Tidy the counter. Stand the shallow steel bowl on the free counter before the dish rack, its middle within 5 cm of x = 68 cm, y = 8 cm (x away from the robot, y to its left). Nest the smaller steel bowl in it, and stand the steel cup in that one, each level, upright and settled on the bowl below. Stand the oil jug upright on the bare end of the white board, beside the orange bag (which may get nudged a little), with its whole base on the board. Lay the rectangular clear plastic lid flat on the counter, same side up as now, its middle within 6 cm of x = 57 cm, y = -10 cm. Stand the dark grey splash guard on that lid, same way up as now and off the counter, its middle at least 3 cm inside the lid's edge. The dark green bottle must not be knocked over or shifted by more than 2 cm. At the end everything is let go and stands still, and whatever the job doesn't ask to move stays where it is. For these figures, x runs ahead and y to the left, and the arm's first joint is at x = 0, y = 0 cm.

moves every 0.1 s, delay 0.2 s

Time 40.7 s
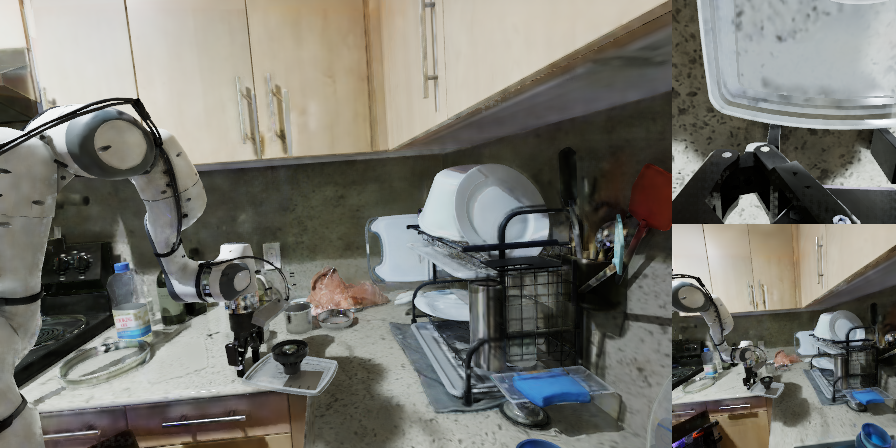C507 R434623458500600500468500405067e406478379

R527501492
R526502492
R526502493
R526503494
R526504494
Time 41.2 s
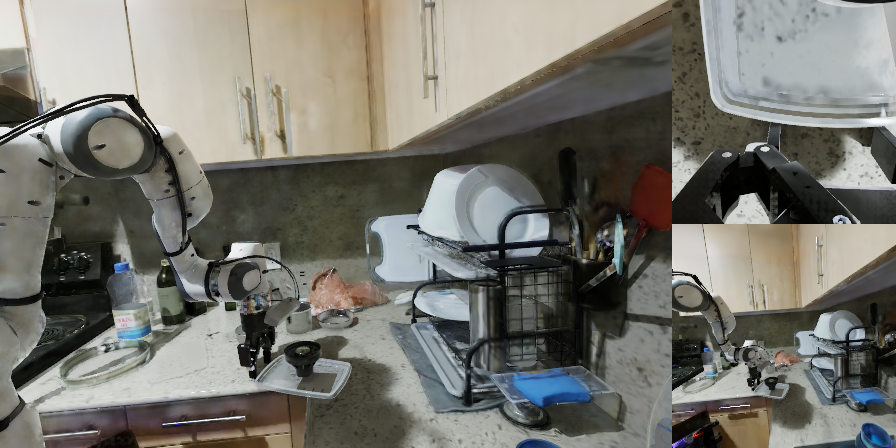C507 R444622455501600499468500405067e408478377

R526504494
R526504494
R526504494
R526504494
R526504495
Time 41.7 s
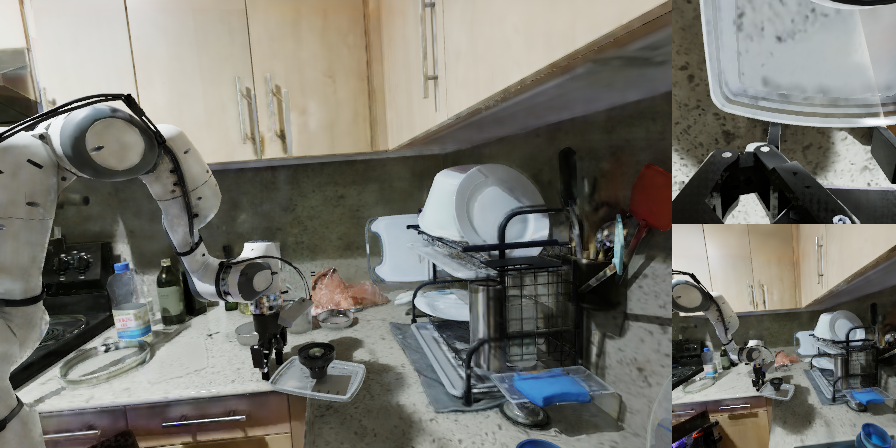C507 R453622452501600499468500405067e411479376

R526505495
R526505495
R526505494
R526505494
R526504494
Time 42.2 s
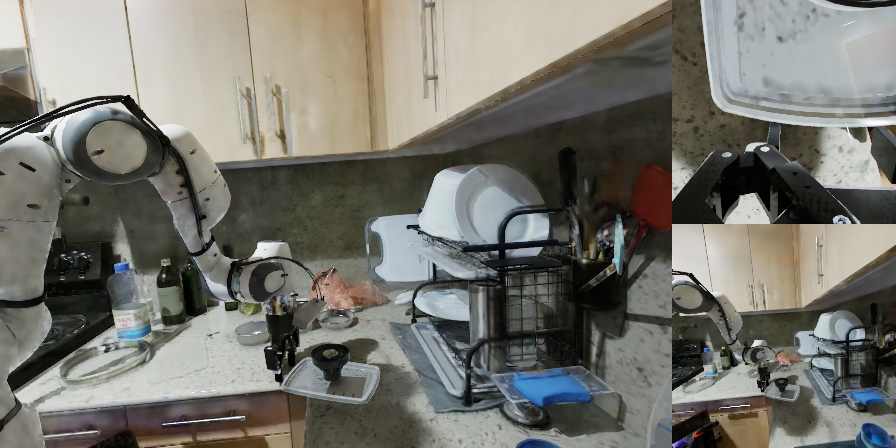C507 R462622448501600499468500405067e414480374

R519504497
R512504500
R501497503
R494490505
R494477506501500501500
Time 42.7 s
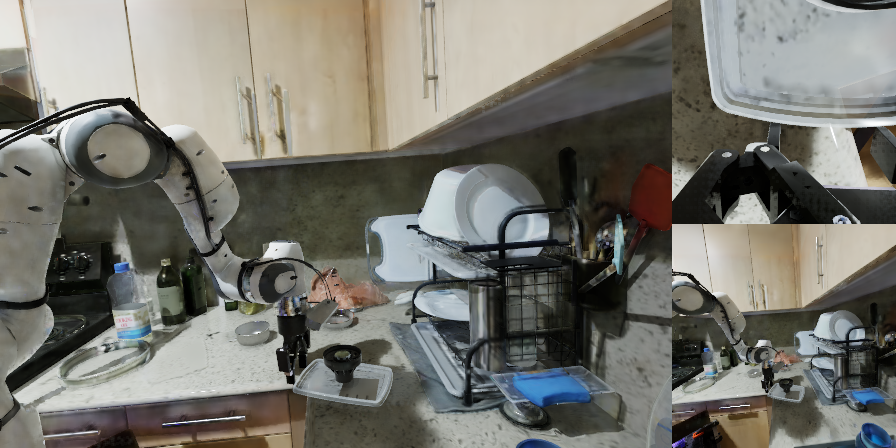C507 R468622447500600499468500405067e415481373

R496465506501502501500
R502468510501510502460
R506475514501517502460
R507486519502523503464
R507494523502526504474
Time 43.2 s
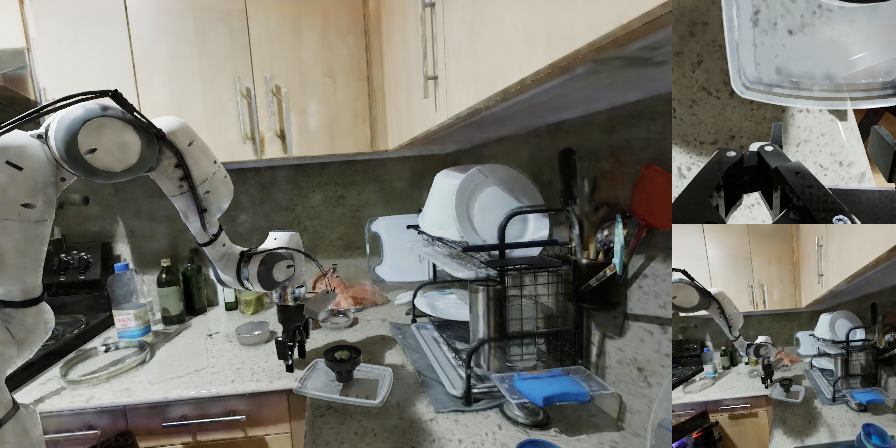C507 R468614449500600500462500408054e413479373

R507499526502528505483
R508501529502529505492
R509503530502529506500
R510503530502529506500
R511503530502529505500
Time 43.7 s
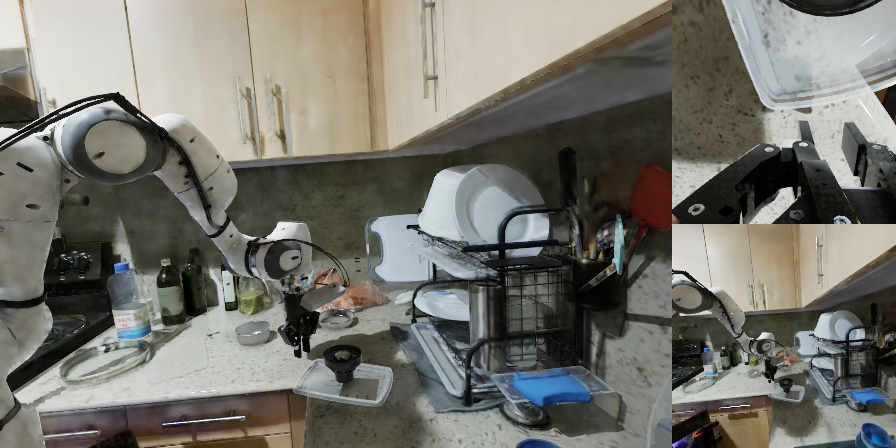C507 R471611456498600502434500425028e414480375

R511503530502529505500
R511502530502529505500
R511502530502529505500
R511502530502529505500
R511502530502529505500
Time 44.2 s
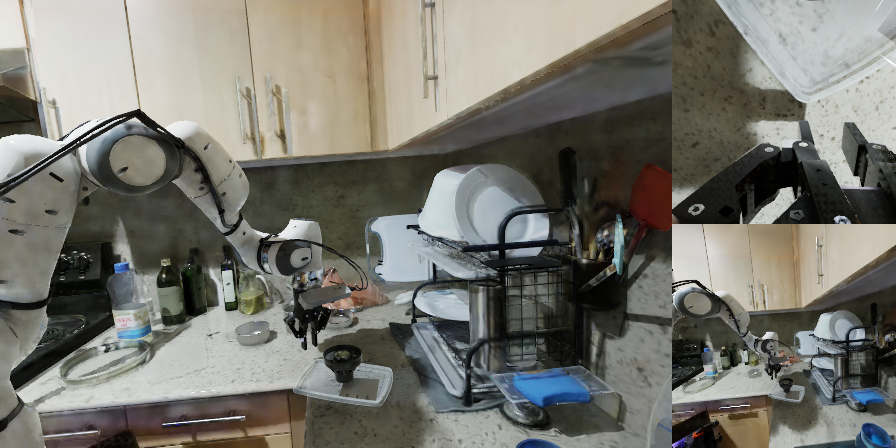C507 R476610464495600505412498452028e418484379

R511502531502529505500
R511502531501529505500
R511501531501529505500
R511501531502529505500
R512501530502529505500
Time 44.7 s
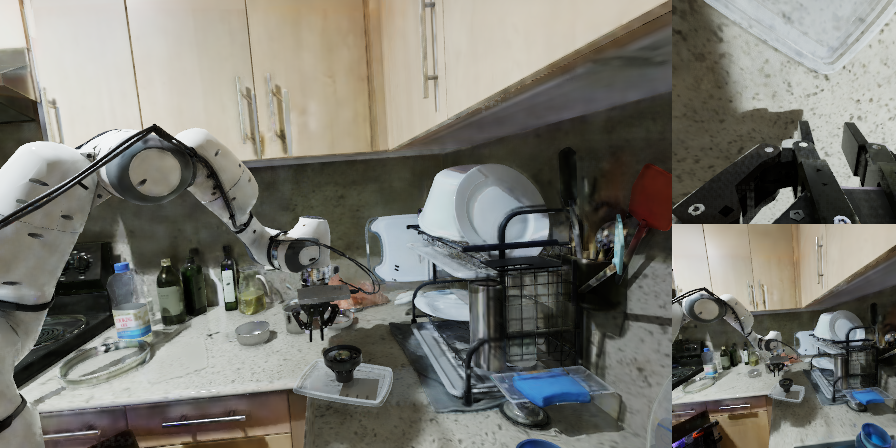C507 R480610473493599509401495485028e420488383

R512502530502529505500
R512502530501529505500
R512502530501529505500
R512502531501529504500
R512502531502529504500
